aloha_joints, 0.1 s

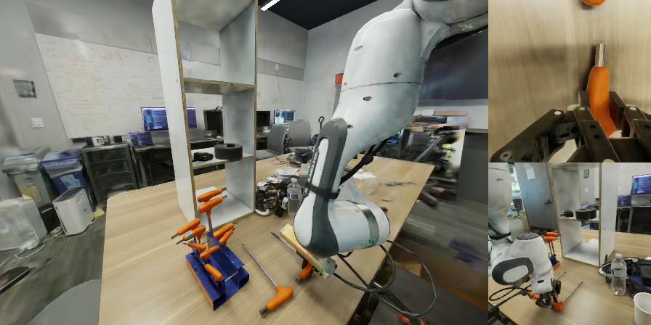R joints -4 23 6 -160 25 190 67, 373 -33 21, 11 -2 -99, 99 -2 11, 26. Camera 159 370 501, 78 -56 -28, -58 -81 -1
[-0.073, 0.401, 0.098, -2.784, 0.443, 3.317, 1.165, 0.29]

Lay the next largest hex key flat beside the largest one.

[-0.095, 0.405, 0.113, -2.761, 0.427, 3.284, 1.149, 0.52]
